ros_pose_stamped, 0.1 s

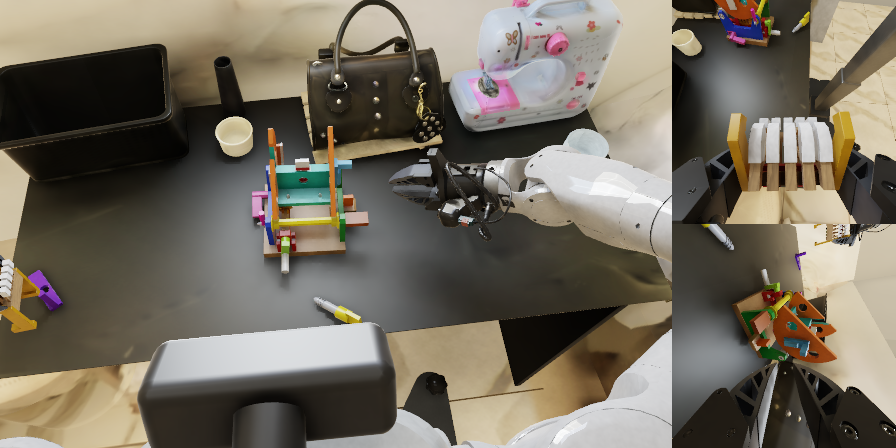R 498 -172 144, 37 82 -43, 23 37 90, 20. L 328 430 185, 5 -48 -88, -99 -15 3, 68. Camera 0 -27 856, 51 -4 -86, -7 -100 0
right_pose: {position: {x: 0.4982, y: -0.1721, z: 0.1442}, orientation: {x: 0.200, y: 0.822, z: 0.524, w: 0.096}}
right_gripper: {position: 0.0200}
left_pose: {position: {x: 0.3279, y: 0.4305, z: 0.1849}, orientation: {x: 0.737, y: -0.628, z: 0.178, w: 0.173}}
left_gripper: {position: 0.0680}

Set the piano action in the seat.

right_pose: {position: {x: 0.4982, y: -0.1718, z: 0.1443}, orientation: {x: 0.200, y: 0.822, z: 0.525, w: 0.096}}
right_gripper: {position: 0.0196}
left_pose: {position: {x: 0.3368, y: 0.3737, z: 0.2160}, orientation: {x: 0.780, y: -0.573, z: 0.197, w: 0.154}}
left_gripper: {position: 0.0275}
